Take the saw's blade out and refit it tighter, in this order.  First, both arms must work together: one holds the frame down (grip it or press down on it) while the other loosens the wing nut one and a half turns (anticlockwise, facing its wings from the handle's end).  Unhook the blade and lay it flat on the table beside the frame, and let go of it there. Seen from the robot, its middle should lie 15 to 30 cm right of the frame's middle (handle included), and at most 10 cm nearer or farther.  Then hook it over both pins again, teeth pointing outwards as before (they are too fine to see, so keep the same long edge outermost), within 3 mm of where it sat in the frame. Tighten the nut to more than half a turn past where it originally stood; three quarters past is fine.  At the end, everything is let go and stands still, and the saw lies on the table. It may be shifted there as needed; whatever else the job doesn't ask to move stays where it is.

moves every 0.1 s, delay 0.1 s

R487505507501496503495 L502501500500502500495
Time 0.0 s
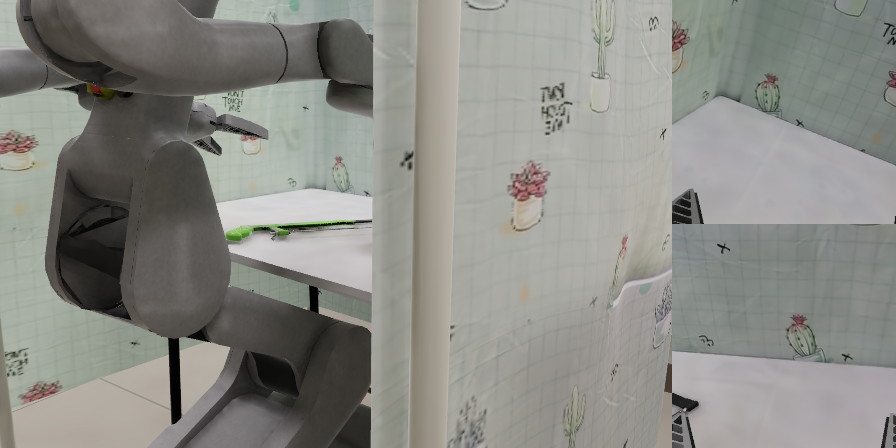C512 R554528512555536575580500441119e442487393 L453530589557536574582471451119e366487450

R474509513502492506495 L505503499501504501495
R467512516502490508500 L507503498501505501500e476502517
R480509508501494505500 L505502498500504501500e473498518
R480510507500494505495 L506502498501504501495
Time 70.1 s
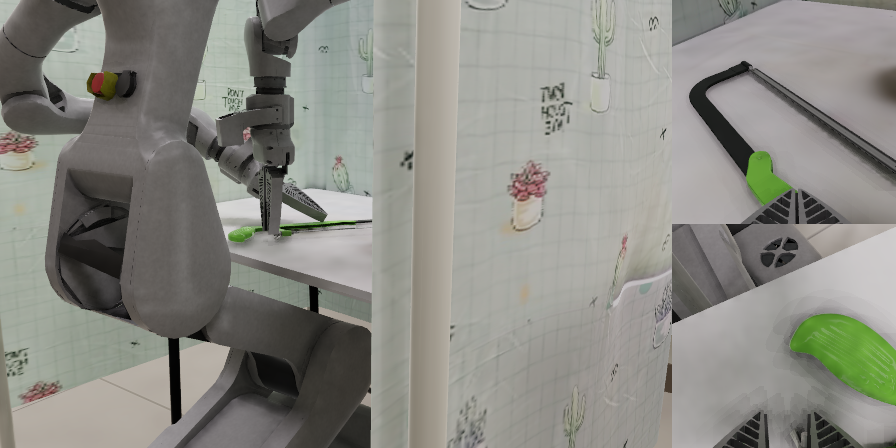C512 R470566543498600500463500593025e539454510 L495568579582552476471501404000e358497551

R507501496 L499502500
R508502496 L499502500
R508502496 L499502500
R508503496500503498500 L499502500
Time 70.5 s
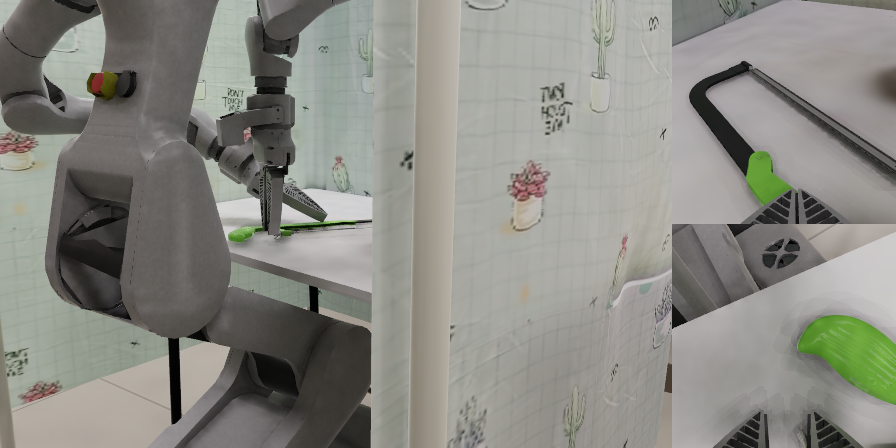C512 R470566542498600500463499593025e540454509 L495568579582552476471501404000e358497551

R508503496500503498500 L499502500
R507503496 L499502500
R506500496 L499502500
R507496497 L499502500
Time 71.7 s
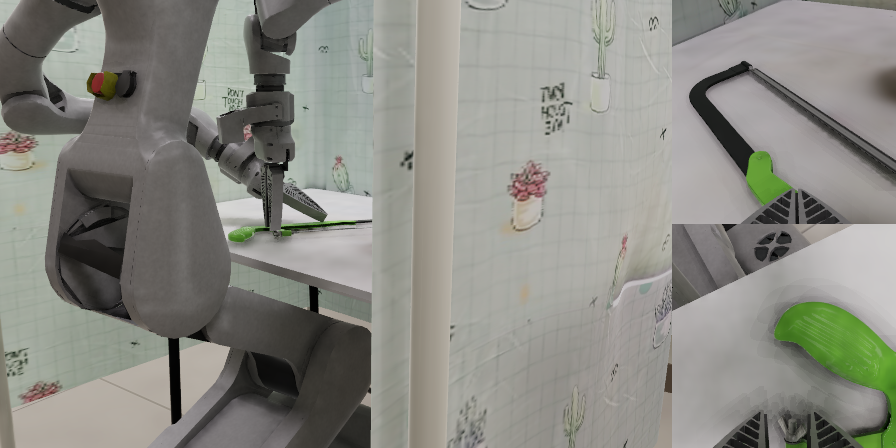C512 R470565546500600500466500594025e538453511 L495568579582552476471501404000e358497551

R498500505 L499502500
R497500506 L499502500
R498500504 L499502500
R499500502 L499502500
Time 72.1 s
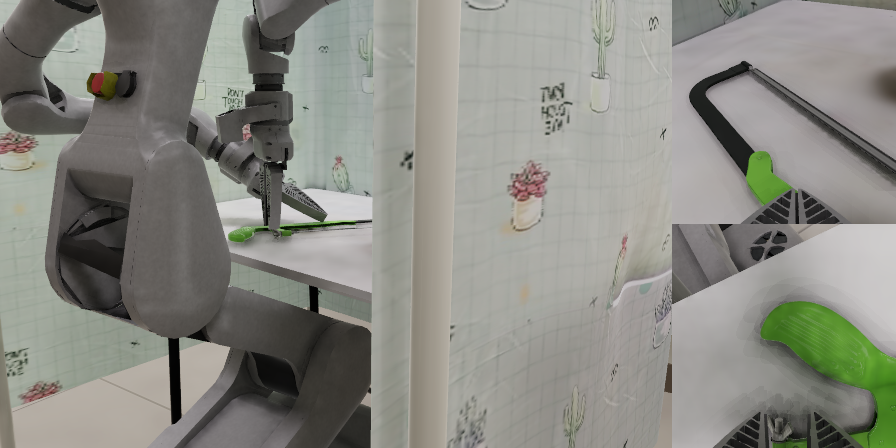C512 R470565548500600500466500594025e537453511 L495568579582552476471501404000e358497551

L499502500
L499502500
L499502500
L499502500
L499502500
L499502500
L499502500
L499502500
L499502500
L499502500
L499502500
L499502500
R500505500 L499502500
R500510500 L499502500
R500513499 L499502500
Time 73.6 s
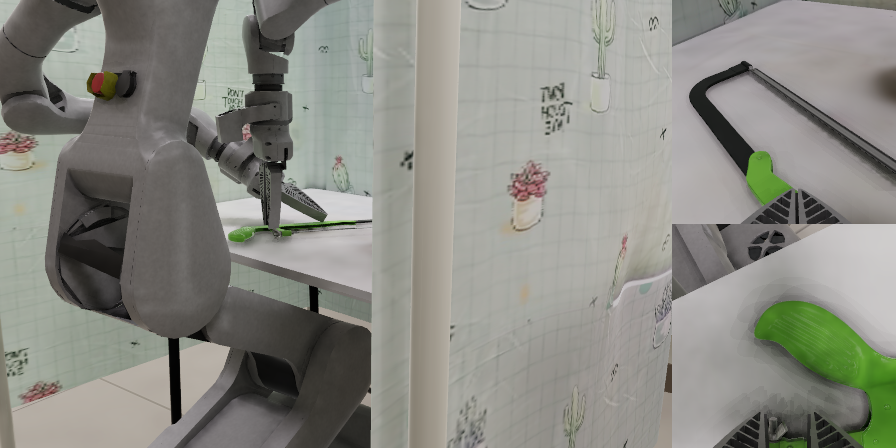C512 R469565550500600500466500594025e536453512 L495568579582552476471501404000e358497551

R501513498 L499502500
R501511498 L499502500
R501508499 L499502500
R500506499 L499502500
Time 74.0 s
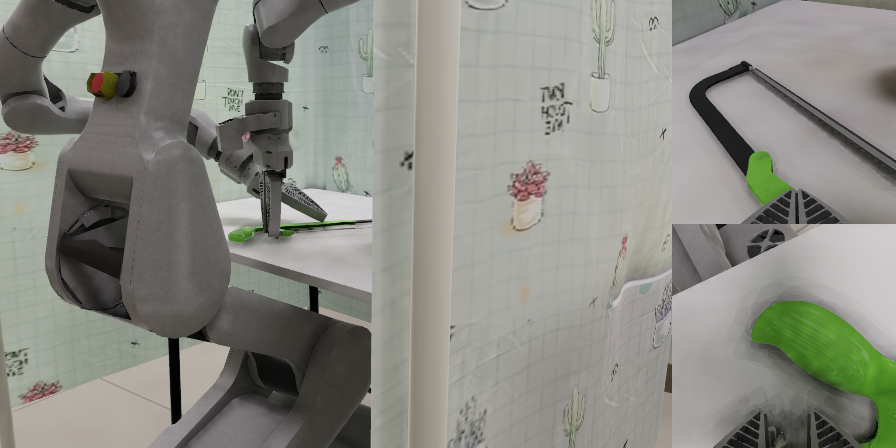C512 R469569549500600500466500594025e536456512 L495568579582552476471501404000e358497551

R501506500 L499502500
R503504496 L499502499
R504502491 L499502499
R505500490 L499502500
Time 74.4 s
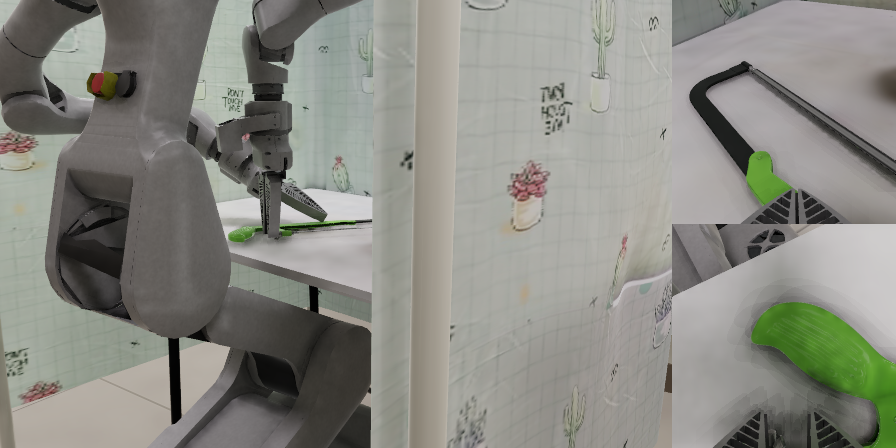C512 R469569549500600500465500594025e536456512 L495568579582552476471501404000e358497551

R507497492 L499502500
R508496496 L499502499
R508494499 L499502499
R507494499 L499502499
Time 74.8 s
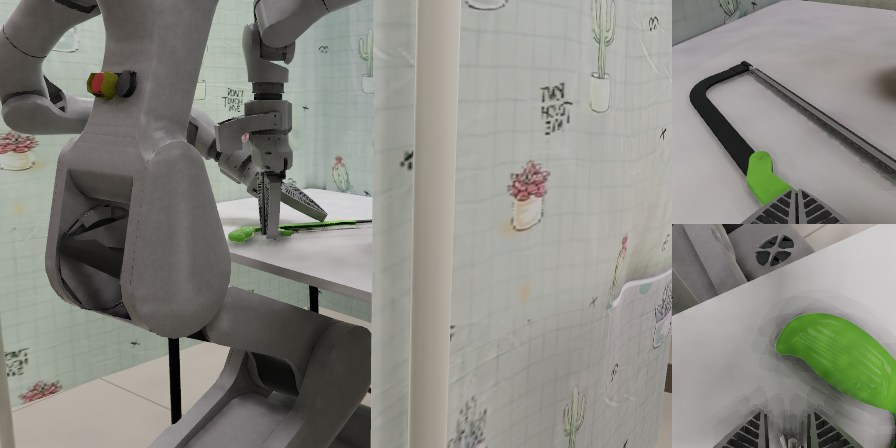C512 R469569546499600500464500593025e538455511 L495568579582552476471501404000e358497551

R507495499 L499502500
R507497498 L499502500
R507498498 L499502499
R507498498 L499502499
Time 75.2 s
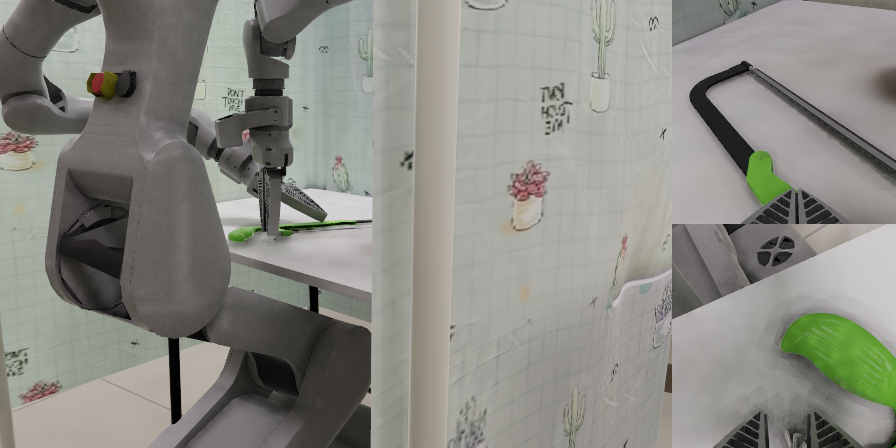C512 R469567545499600500464500593025e538454510 L495568579582552476471501404000e358497551

R507499498 L499502499
R508499497 L499502499
R508500496 L499502500
R508500496 L499502500
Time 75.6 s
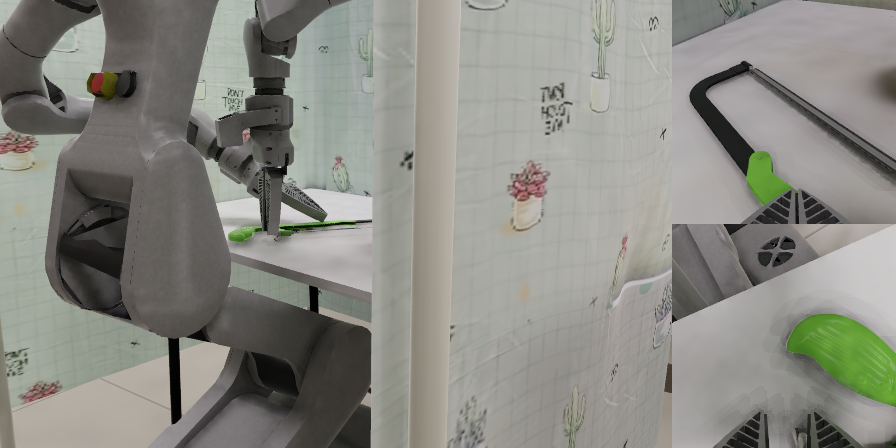C512 R469567544499600500463499593025e539454510 L495568579582552476471501404000e358497551

R508500496 L499502499
R508501496 L499502499
R509501496 L499502499
R509502496 L499502499
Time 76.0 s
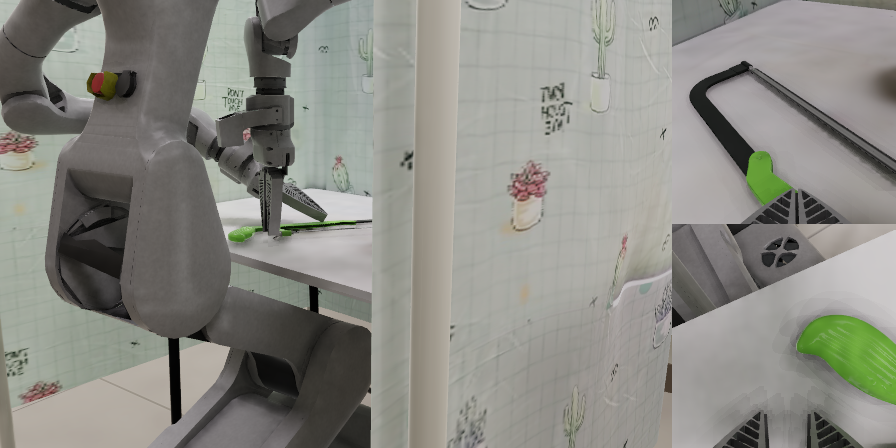C512 R470566542499600500463499593025e540454509 L495568579582552476471501404000e358497551

R509503496 L499502500
R509503496 L499502500
R509503496 L499502499
R509499496 L499502499
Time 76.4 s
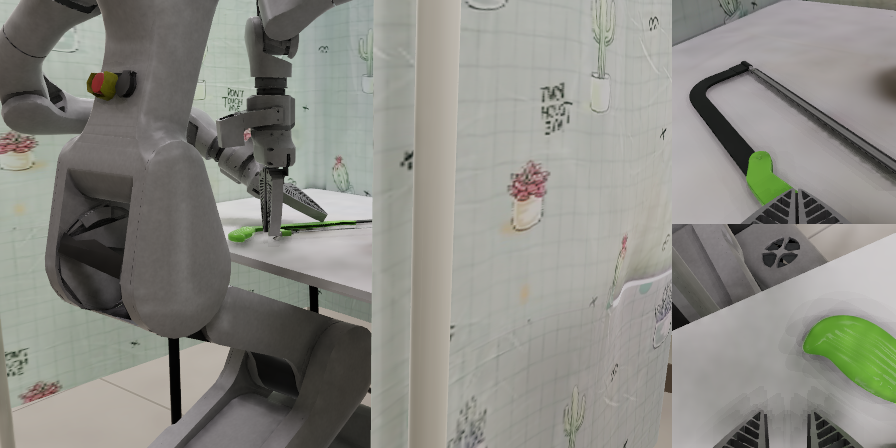C512 R470567541498600500463499593025e541454509 L495568579582552476471501404000e358497551

R508494497 L499502499
R505495506 L499502499
R502497514 L499502500
R499499513 L499502500
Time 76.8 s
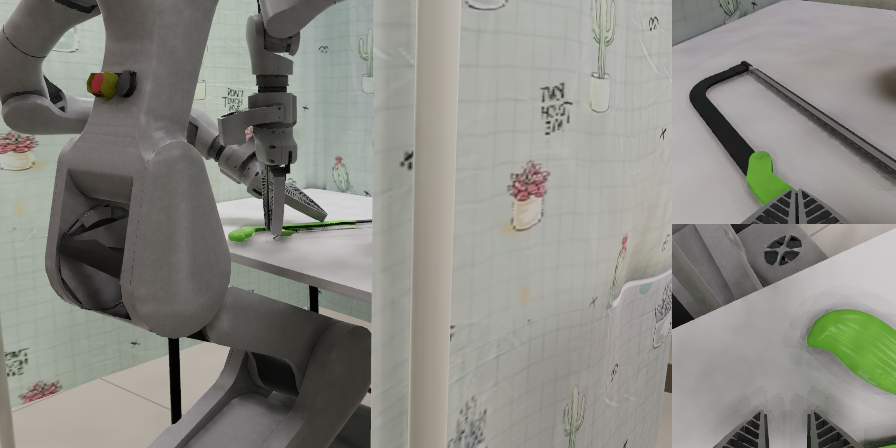C512 R471565542499600500465500594024e541453509 L495568579582552476471501404000e358497551

R497499511 L499502499
R497499509 L499502499
R498500508 L499502499
R498500507 L499502499
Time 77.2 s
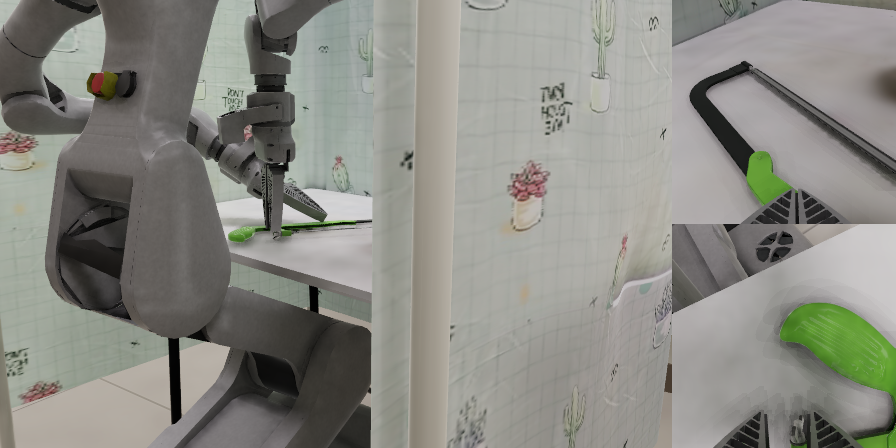C512 R471565545500600500466500594024e538453510 L495568579582552476471501404000e358497551

R498500506 L499502499
R498499505 L499502499
R498499505 L499502499
R499500504e500505500 L499502499
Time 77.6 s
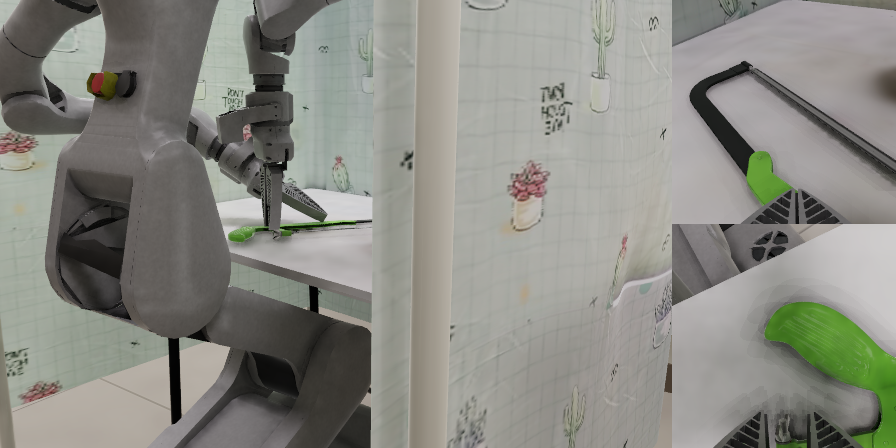C512 R470565548500600500466500594024e537453511 L495568579582552476471501404000e358497551

R500500502e501505499 L499502499
R500501499 L499502499
L499502499
L499502499
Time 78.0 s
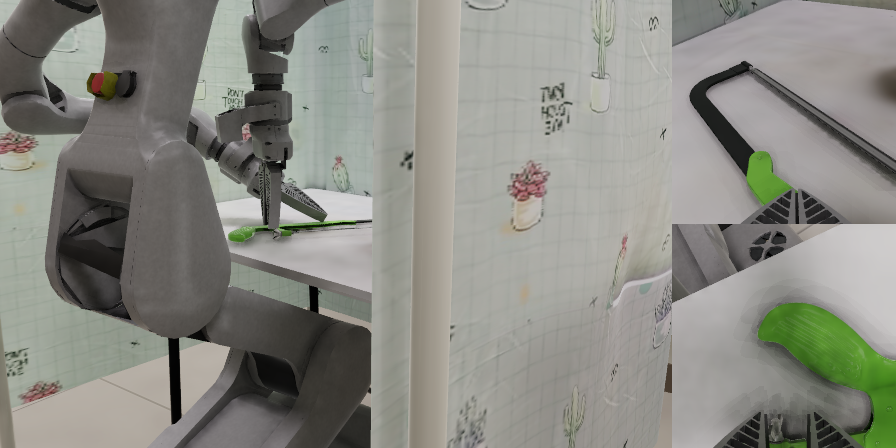C512 R469565549500600500465500594024e537454511 L495568579582552476471501404000e358497551

L499502499
L499502499
L499502499
L499502499
L499502499
L499502499
L499502499
L499502499
L499502499
R503503496 L499502499
R505505493 L499502499
R506505492 L499502499
R507505493 L499502499
R506503495 L499502499
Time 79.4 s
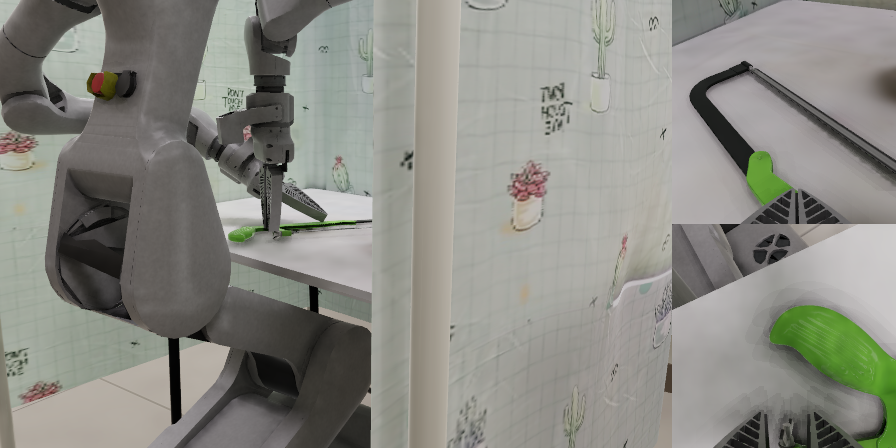C512 R470566547499600500465500594024e538455510 L495568579582552476471501404000e358497551

R506502495 L499502499
R505502496 L499502499
R505502496 L499502499
R506502496 L499502499
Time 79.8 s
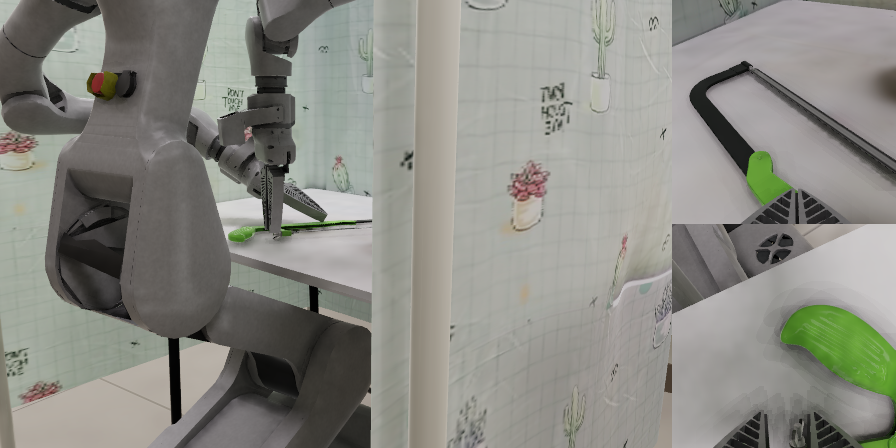C512 R470566545499600500465500594024e539455510 L495568579582552476471501404000e358497551

R506502495 L499502499
R506502495 L499502499
R506502495 L499502499
R506502495 L499502499
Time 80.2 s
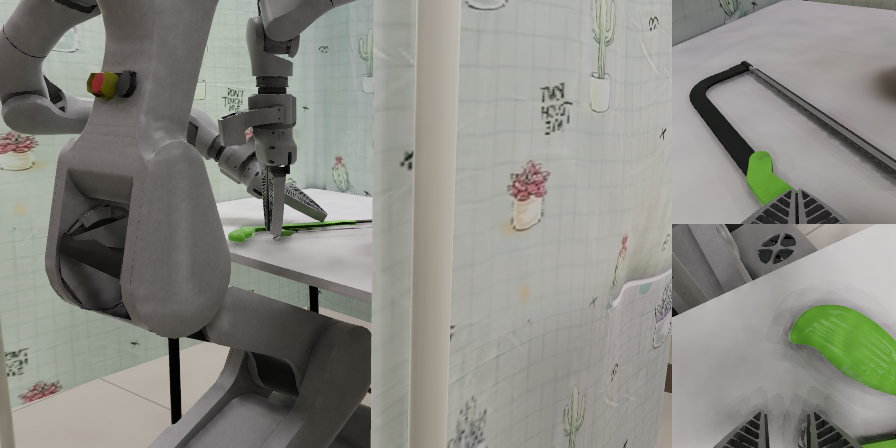C512 R471566544499600500465499594024e540455509 L495568579582552476471501404000e358497551

R506502495 L499502499
R506503494 L499502499
R506503494 L499502499
R505503495 L499502499
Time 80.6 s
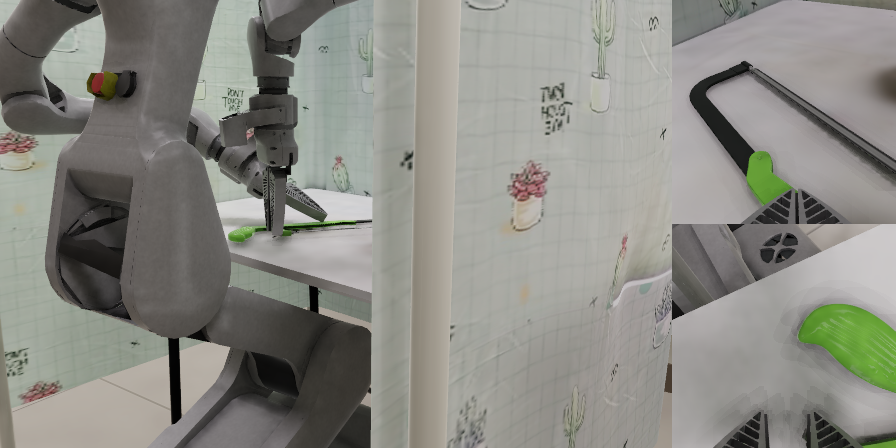C512 R472566542499600501465499594024e541455508 L495568579582552476471501404000e358497551

R505503495 L499502499
R504499496 L499502499
R503495496 L499502499
R500495504 L499502499
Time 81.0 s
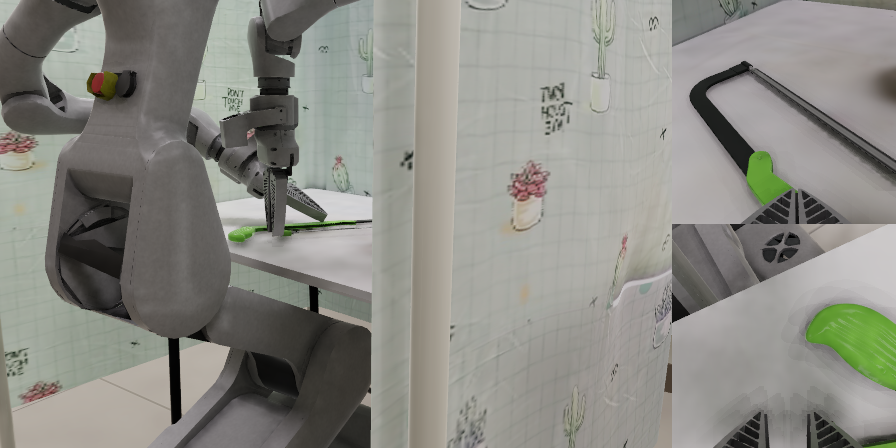C512 R472566541499600500465499594024e541455508 L495568579582552476471501404000e358497551

R498496511 L499502499
R497498513 L499502499
R495499510 L499502499
R495499508 L499502499
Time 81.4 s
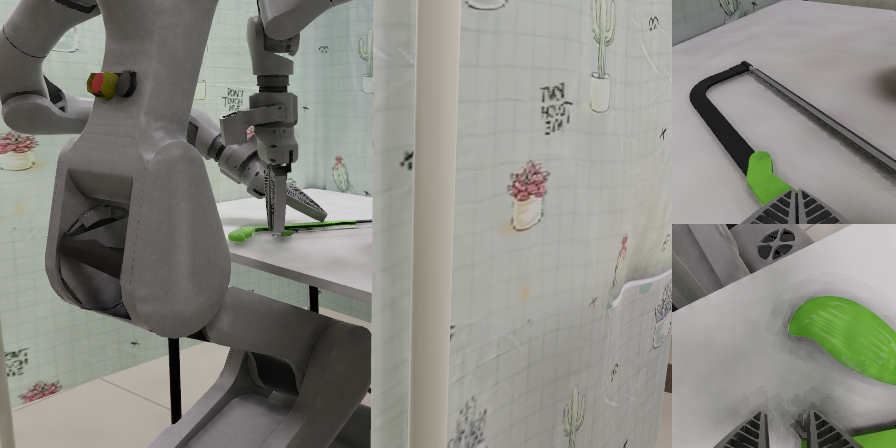C512 R472566545500600500467500594024e540455509 L495568579582552476471501404000e358497551

R495499506 L499502499
R495499506 L499502499
R495499505 L499502499
R496499505 L499502499
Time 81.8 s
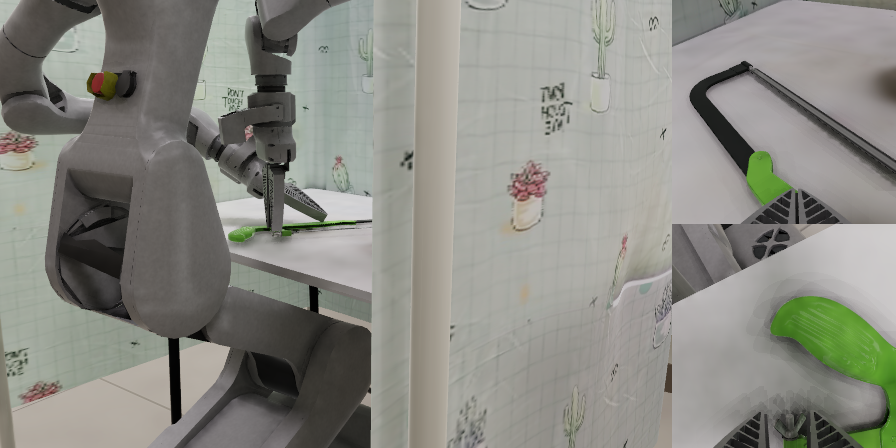C512 R471565547500600500467500594024e538455510 L495568579582552476471501404000e358497551

R496499505 L499502499
R496499504 L499502499
R496499502 L499502499
R497499500 L499502499
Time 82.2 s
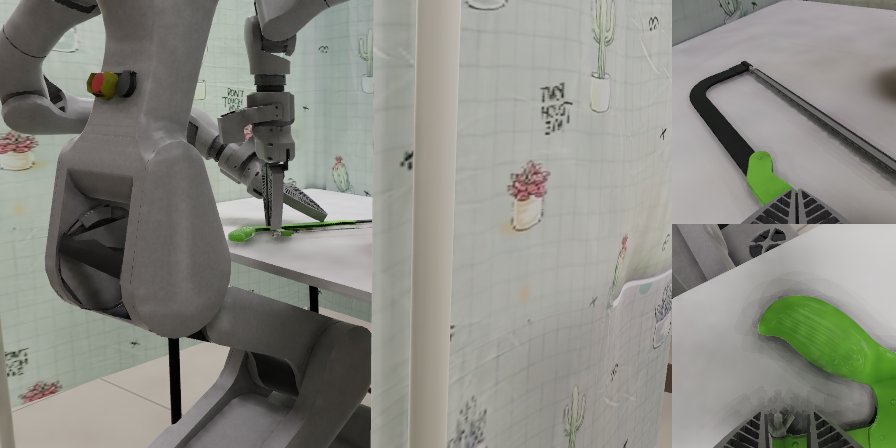C512 R470565549501600500467500594024e537455511 L495568579582552476471501404000e358497551

R498499500 L499502499
R498499500 L499502499
R498499499 L499502499
L499502499
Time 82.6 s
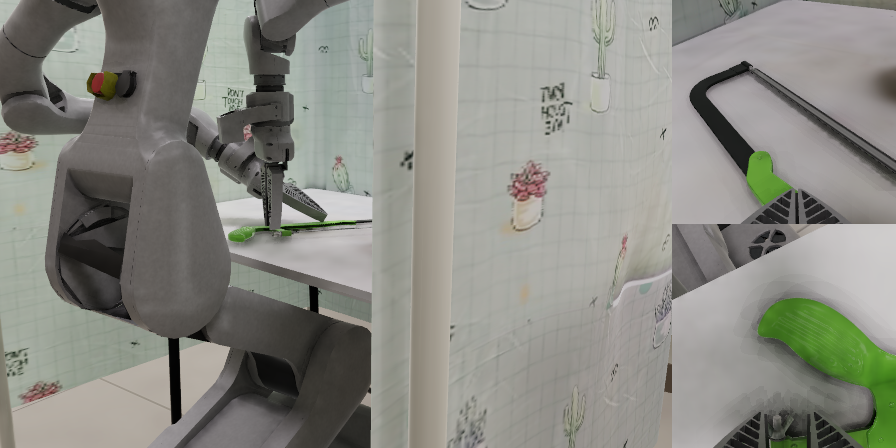C512 R470565549500600500466500594024e537455511 L495568579582552476471501404000e358497551

L499502499
L499502499
L499502499
L499502499
L499502499
L499502499
L499502499
R500503501 L499502499
R500506501 L499502499
R500509500 L499502499
R500511498 L499502499
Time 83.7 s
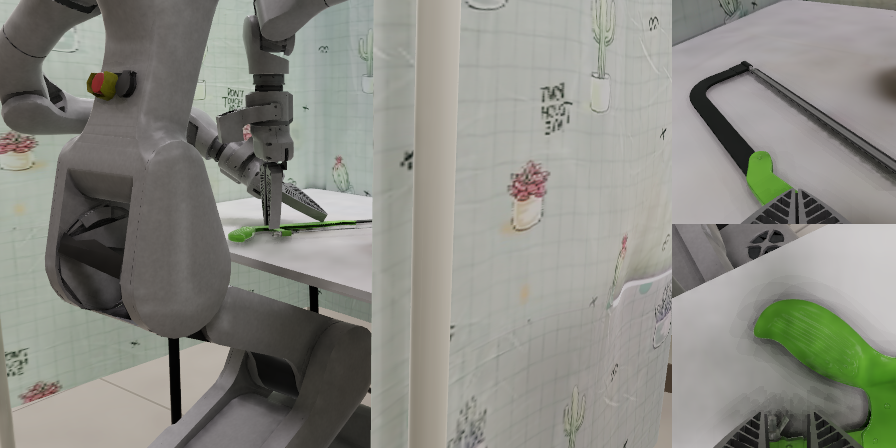C512 R470565550500600501466500594024e537454511 L495568579582552476471501404000e358497551

R500511497 L499502499
R500511497 L499502499
R501510498 L499502499
R501509498 L499502499
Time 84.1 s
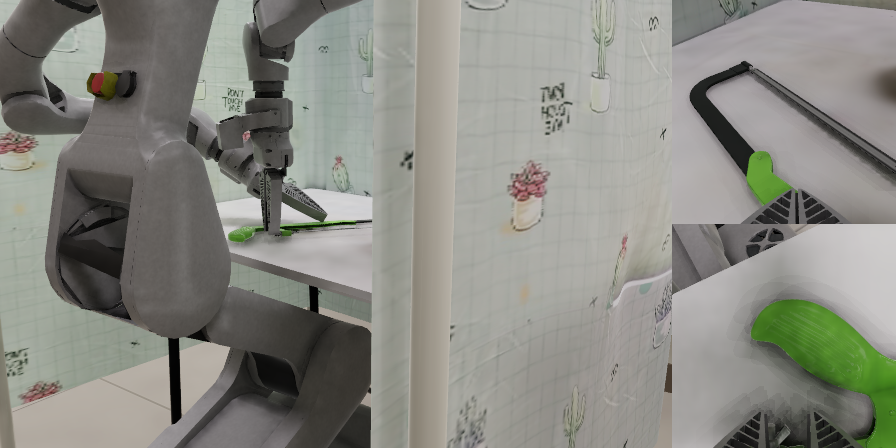C512 R469568550500600501466500594024e536456511 L495568579582552476471501404000e358497551

R501508499 L499502499
R501507499 L499502499
R504505496 L499502499
R506503492 L499502499
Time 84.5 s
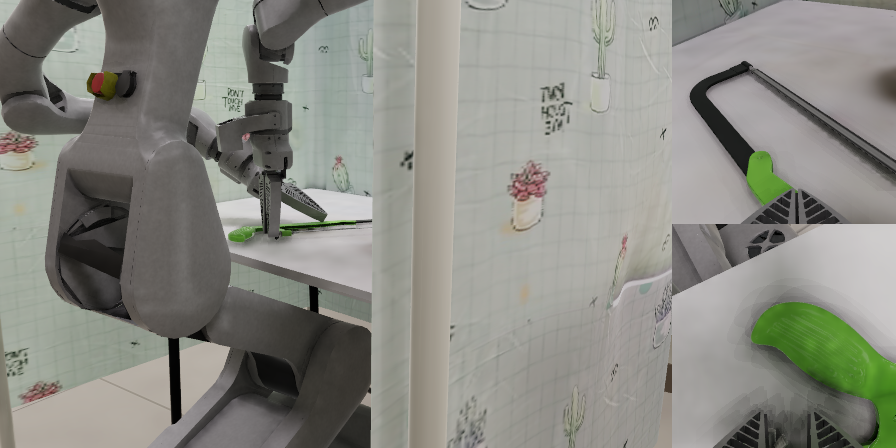C512 R469569550500600500465500594025e536457511 L495568579582552476471501404000e358497551

R507501491 L499502499
R508498493 L499502499
R508496496 L499502499
R507495497 L499502499
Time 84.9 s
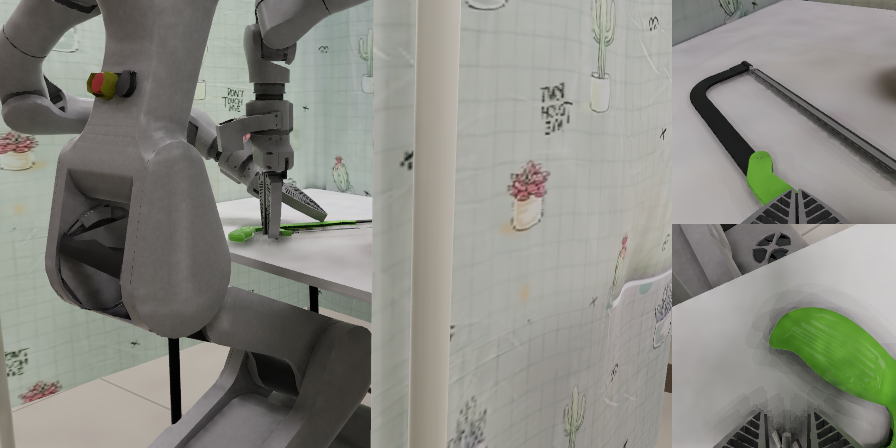C512 R469569547499600500464500593025e538457510 L495568579582552476471501404000e358497551

R506495498 L499502499
R506496498 L499502499
R507498498 L499502499
R507499497 L499502499
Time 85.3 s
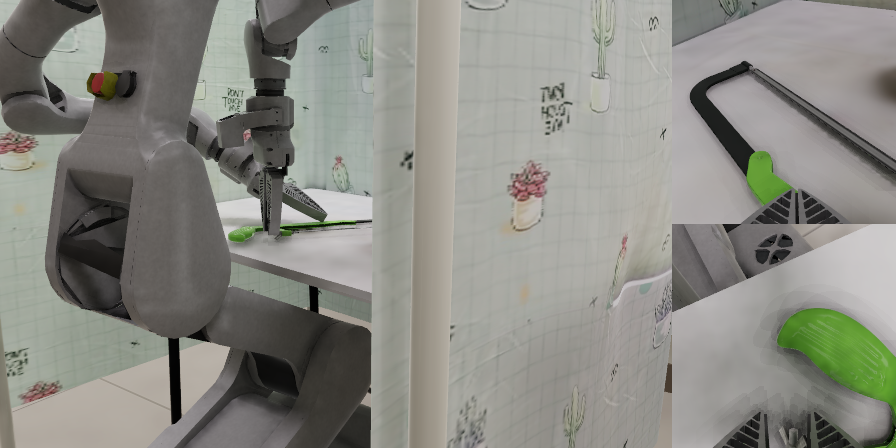C512 R470567546499600500463499593025e539455510 L495568579582552476471501404000e358497551

R507499497 L499502499
R507500496 L499502499
R507501496 L499502499
R508501495 L499502499
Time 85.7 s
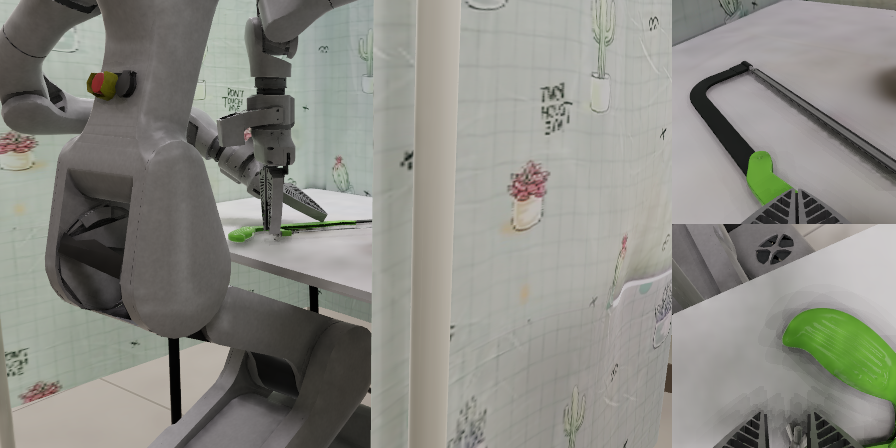C512 R470566545499600501463499593025e540455509 L495568579582552476471501404000e358497551

R508501494 L499502499
R508502493 L499502499
R509502493 L498502499
R509503493 L498502499
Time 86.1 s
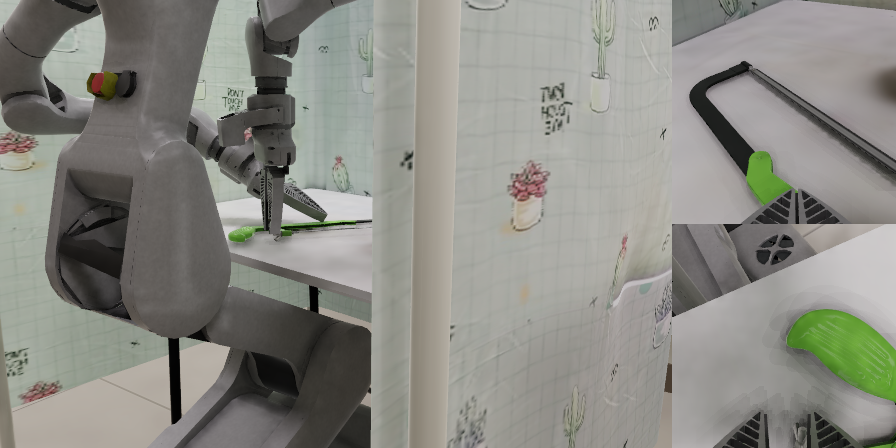C512 R470566544499600501463498593025e540455509 L495568579582552476471501404000e358497551

R509503493 L499502499
R509504493 L499502499
R509504494 L499502499
R508504495 L499502499
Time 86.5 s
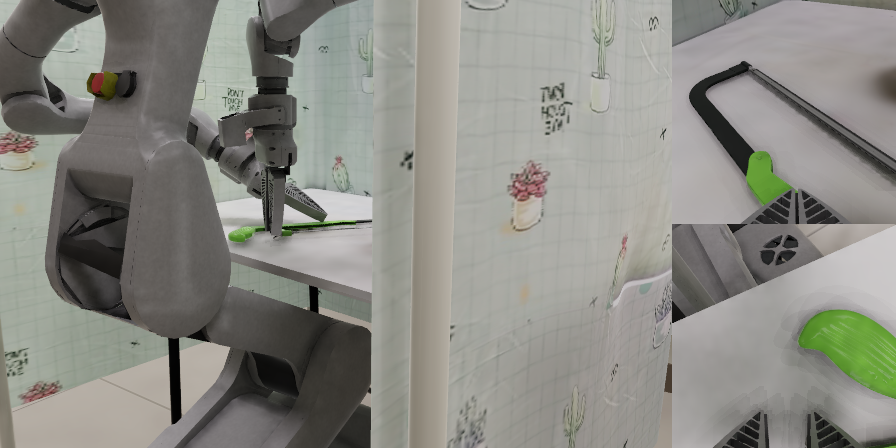C512 R471566542499600501463499593025e541455508 L495568579582552476471501404000e358497551

R507500495 L499502499
R506495495 L499502499
R503496504 L499502499
R501498512 L499502499
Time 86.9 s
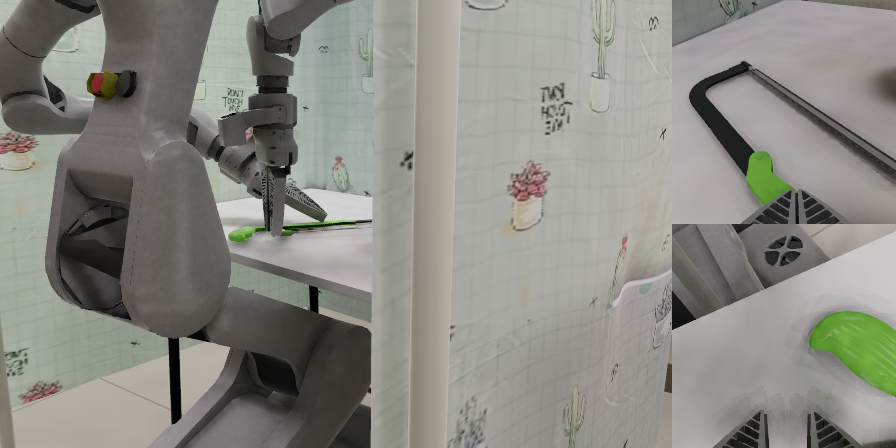C512 R471566541499600500464499593025e541454508 L495568579582552476471501404000e358497551

R499500512 L499502499
R497500510 L499502499
R496500508 L499502499
R497500507 L499502499
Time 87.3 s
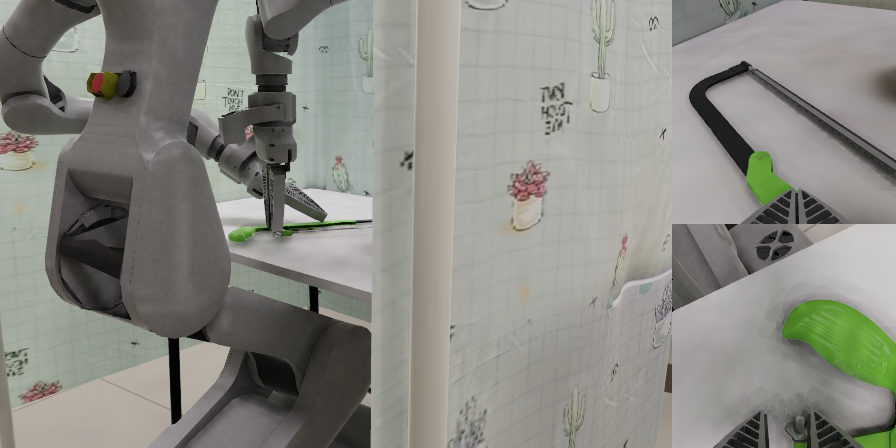C512 R471565546500600500466500594025e539454510 L495568579582552476471501404000e358497551

R498500505 L499502499
R498500505 L499502499
R498500505 L499502499
R498500505 L499502499
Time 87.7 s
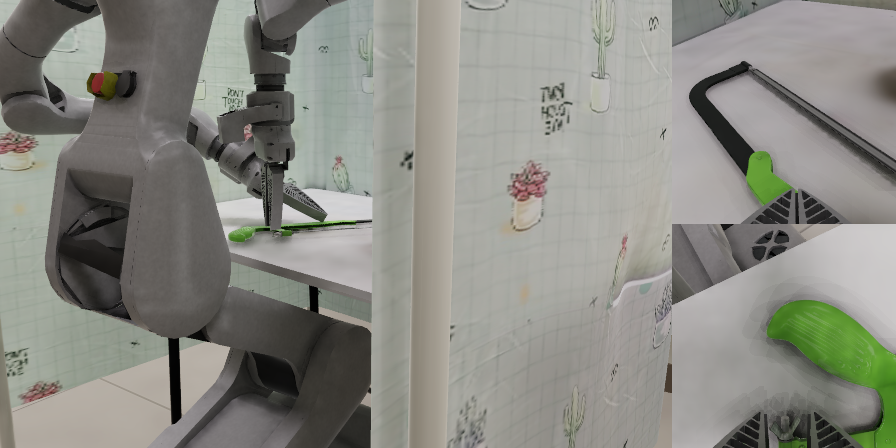C512 R470565548500600500466500594025e538454511 L495568579582552476471501404000e358497551

R498501503 L499502499
R499501502 L499502499
L499502499
L499502499
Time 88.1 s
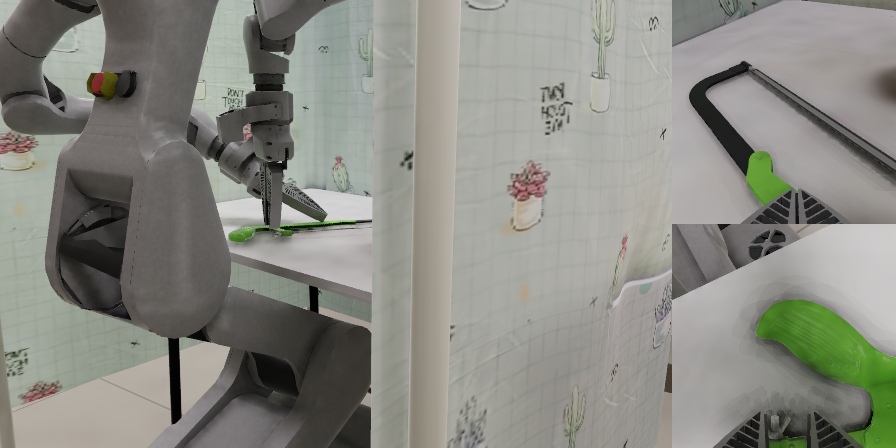C512 R470565549500600500466500594025e537454511 L495568579582552476471501404000e358497551

L499502499
L499502499
L499502499
L499502499
L499502499
L499502499
L499502499
L499502499
L499502499
L499502499
R500503499 L499502499
R500506499 L499502499
R500508500 L499502499
R501509500 L499502499
R501509500 L499502499
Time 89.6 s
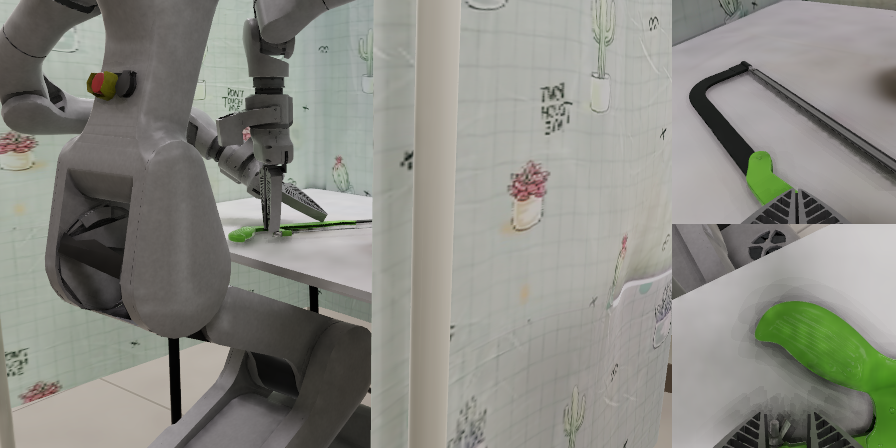C512 R470567549500600500466500594025e537456511 L495568579582552476471501404000e358497551

R501509499 L499502499
R501507500 L499502499
R501506500 L499502499
R501505501 L499502499
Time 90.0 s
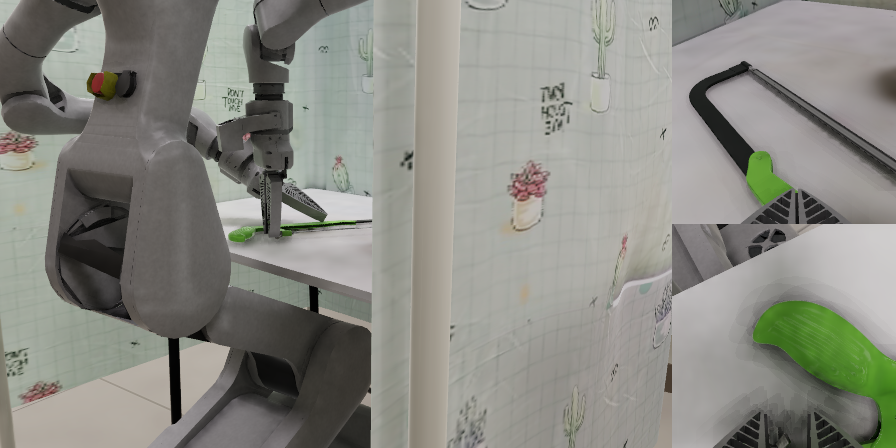C512 R470569549500600500466500594025e536457511 L495568579582552476471501404000e358497551

R500505501 L499502499
R502502497 L499502499
R505499493 L499502499
R507496493 L499502499
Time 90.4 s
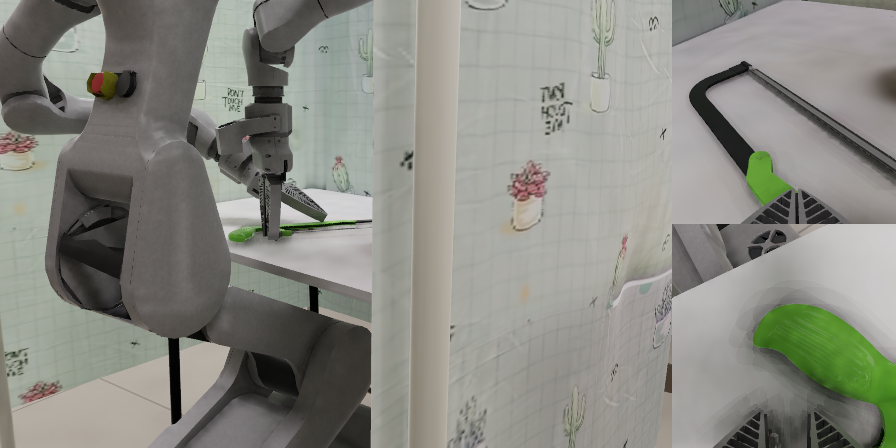C512 R469570549500600500465500594025e536458511 L495568579582552476471501404000e358497551

R508495496 L499502499
R508494499 L499502499
R507493500 L499502499
R507493501 L499502499
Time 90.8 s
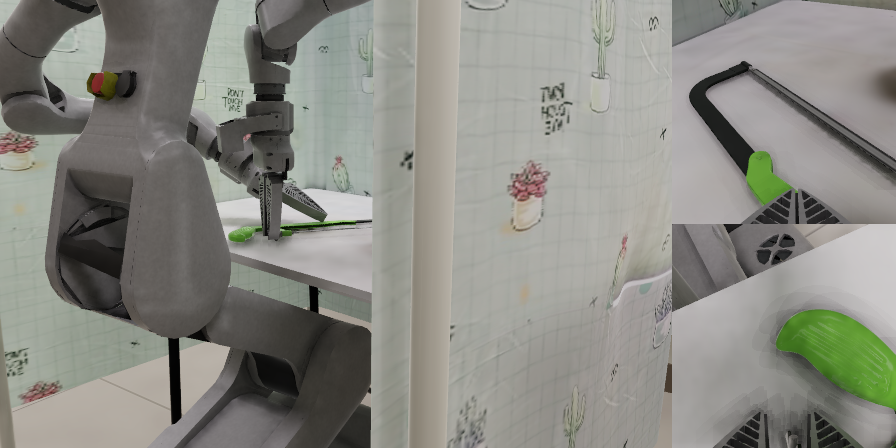C512 R470569546499600499464500593025e538457510 L495568579582552476471501404000e358497551

R507494500 L499502499
R507495500 L499502499
R507496499 L499502499
R507497499 L499502499
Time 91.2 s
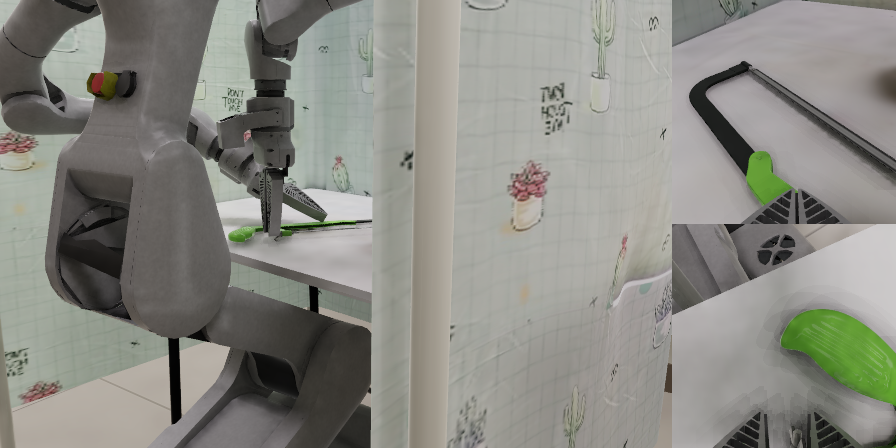C512 R470567545499600500464500593025e539456510 L495568579582552476471501404000e358497551

R507498499 L499502499
R507498499 L499502499
R507498498 L499502499
R508499498 L499502499
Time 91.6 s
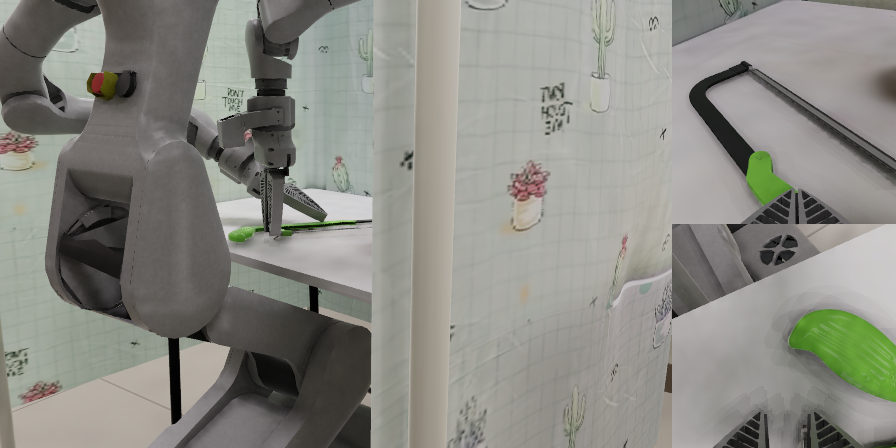C512 R470567544499600500464500593025e540455509 L495568579582552476471501404000e358497551

R508499498 L499502499
R508500497 L499502499
R508500497 L499502499
R508501496 L499502499
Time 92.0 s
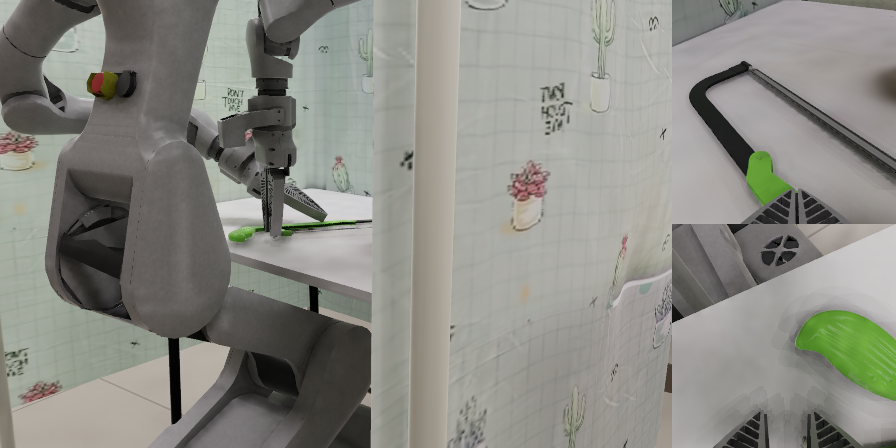C512 R471567543499600500463499593025e541455509 L495568579582552476471501404000e358497551

R509501496 L499502499
R509502497 L499502499
R509502497 L499502499
R508497497 L499502499
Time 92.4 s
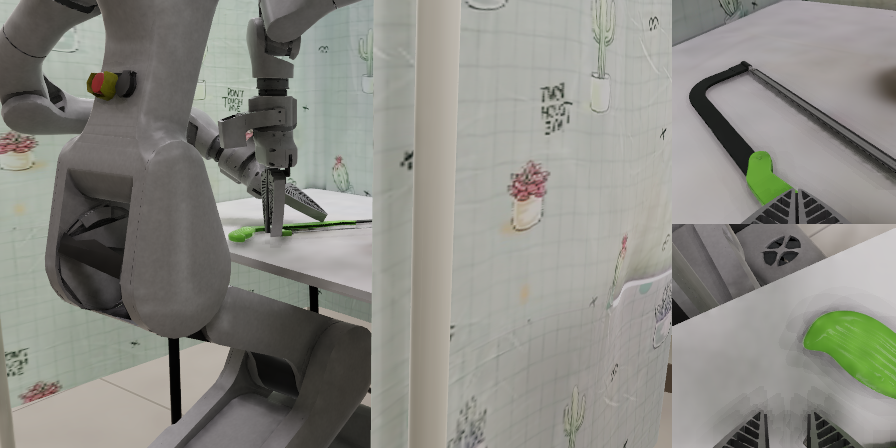C512 R471567541499600500464499593025e541455508 L495568579582552476471501404000e358497551

R506493498 L499502499
R503494507 L499502499
R501496514 L499502499
R499498514 L499502499
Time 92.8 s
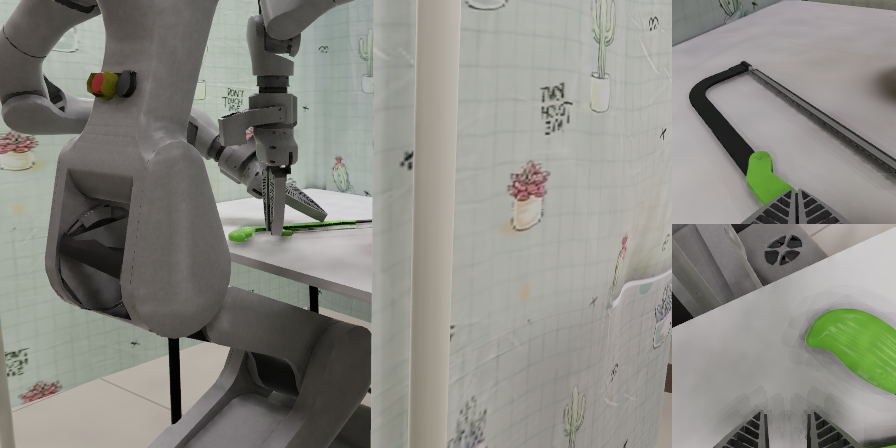C512 R472566542499600500465500594025e541455508 L495568579582552476471501404000e358497551

R497498512 L499502499
R497498509 L499502499
R498498508 L499502499
R498498507 L499502499
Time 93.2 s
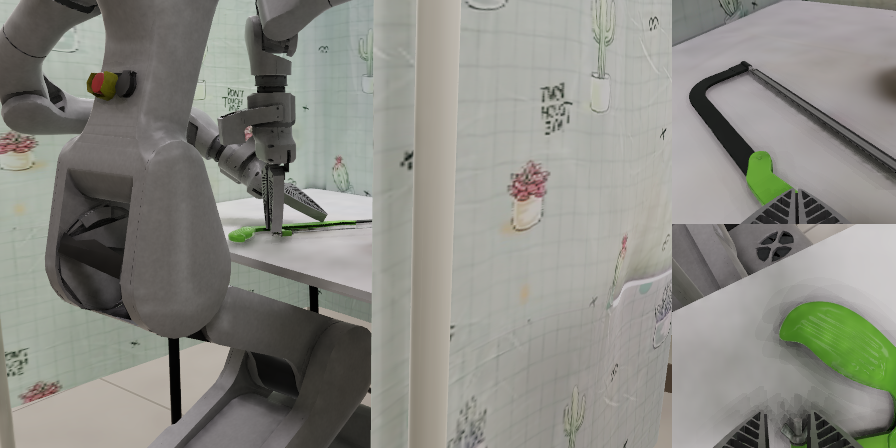C512 R471566546500600500466500594025e539455510 L495568579582552476471501404000e358497551

R498498507 L499502499
R498498507 L499502499
R498498507 L499502499
R499498506 L499502499
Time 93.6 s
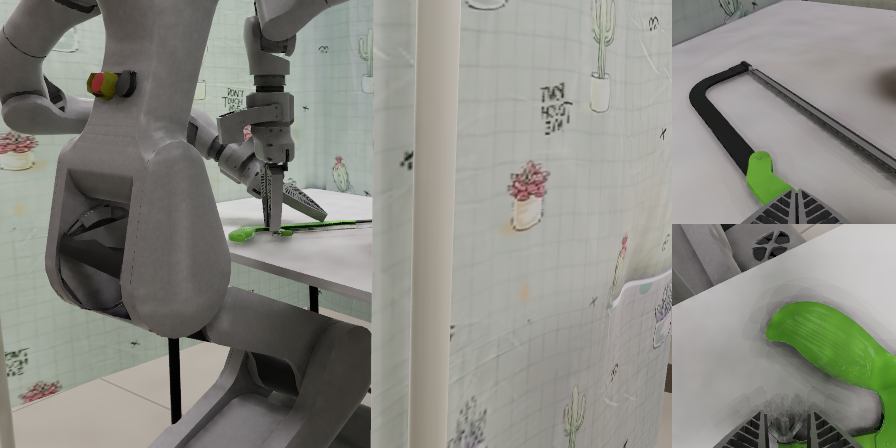C512 R470565548500600500466500594025e537455511 L495568579582552476471501404000e358497551

R500499504 L499502499
R500499502 L499502499
L499502499
L499502499
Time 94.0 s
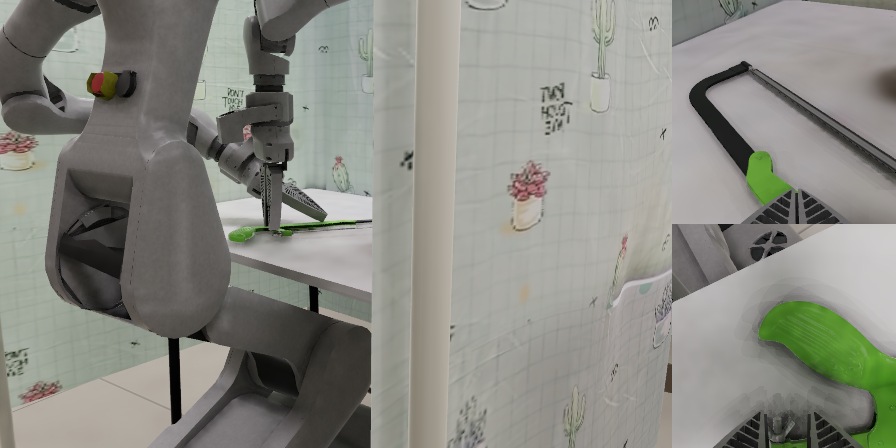C512 R470565549500600500466500594025e537455511 L495568579582552476471501404000e358497551

L499502499
L499502499
L499502499
L499502499
L499502499
L499502499
L499502499
L499502499
L499502499
R500503500 L499502499
R500506500 L499502499
R500508500 L499502499
R501510498 L499502499
R501511498 L499502499
R500511498 L499502499
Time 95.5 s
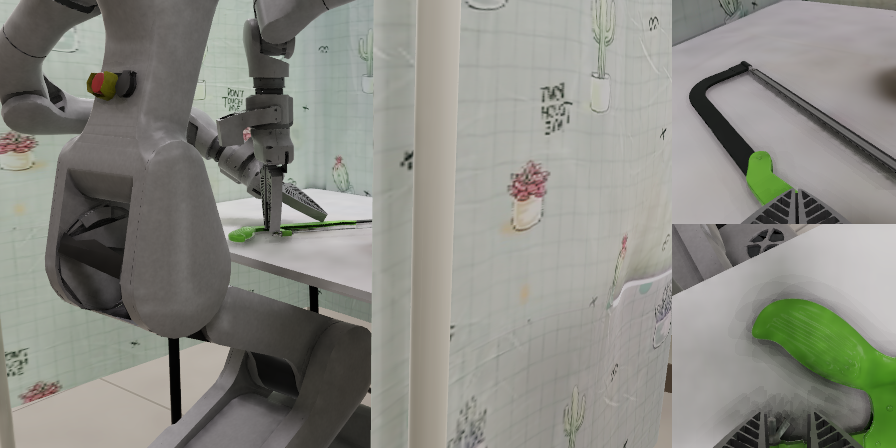C512 R470566550500600501466500594025e537455511 L495568579582552476471501404000e358497551

R499510498 L499502499
R499509497 L499502499
R499510498 L499502499
R499510498 L499502499
